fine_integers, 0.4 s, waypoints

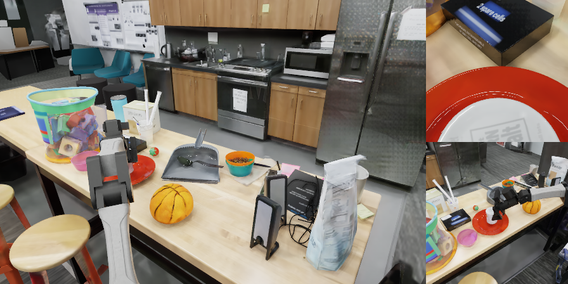R 453 462 69, 60 59 -54, 68 -73 -4, 70. Camera -201 -324 612, 79 44 -44, 47 -88 -3
45313,46172,6906,-22974,-8745,-12398,7011

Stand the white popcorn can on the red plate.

45518,47362,5237,-22705,-9017,-12401,2886
